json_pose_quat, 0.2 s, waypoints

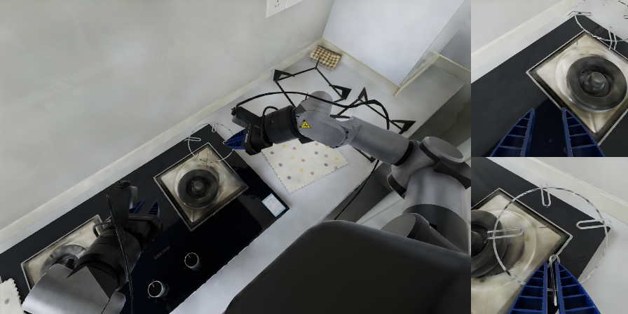R 479 -248 85, 59 49 -64, 64 -77 0, 9. L 439 50 135, 57 -53 -63, -66 -75 3, 30. Camera 138 11 741, 39 -32 -87, -63 -77 0
{"right": {"position": [0.479, -0.248, 0.085], "rotation": [0.144, -0.853, -0.305, -0.399], "gripper": 0.009}, "left": {"position": [0.439, 0.050, 0.135], "rotation": [0.166, 0.847, -0.312, 0.396], "gripper": 0.030}}

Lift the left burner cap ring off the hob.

{"right": {"position": [0.480, -0.276, 0.084], "rotation": [0.123, -0.868, -0.264, -0.402], "gripper": 0.000}, "left": {"position": [0.440, 0.087, 0.127], "rotation": [0.169, 0.854, -0.302, 0.388], "gripper": 0.031}}
